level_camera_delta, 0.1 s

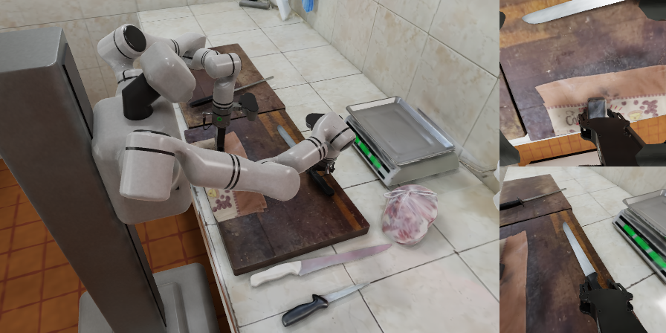R 212 804 826, 2 87 50, 100 0 -5, 55. L -106 799 881, -13 99 -2, 15 0 -99, 62. Camera 867, 0 69 72, 100 0 0

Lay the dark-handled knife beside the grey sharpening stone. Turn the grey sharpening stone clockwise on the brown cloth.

R499509500500500500499 L499509499500500500500
